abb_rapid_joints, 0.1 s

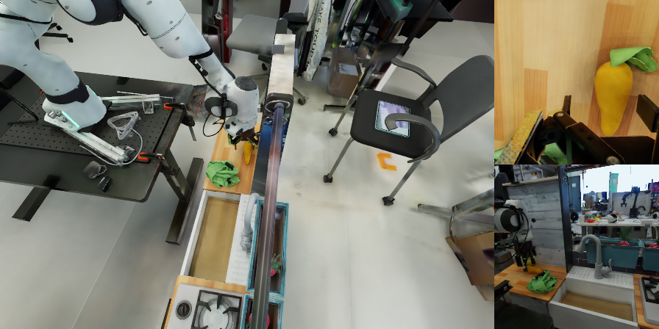R joints 5 57 1 -99 -3 155 88, 617 73 40, -2 0 -100, 98 18 -2, 71. Camera 738 -485 817, -10 52 -85, 98 20 0
MoveAbsJ [5.0,56.8,1.3,-99.3,-2.9,155.2,88.3], vmax, fine, tool0;
g_MoveTo 70.5;

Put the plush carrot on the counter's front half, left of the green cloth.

MoveAbsJ [5.2,59.9,0.9,-96.2,-3.1,156.8,88.4], vmax, fine, tool0;
g_MoveTo 70.1;
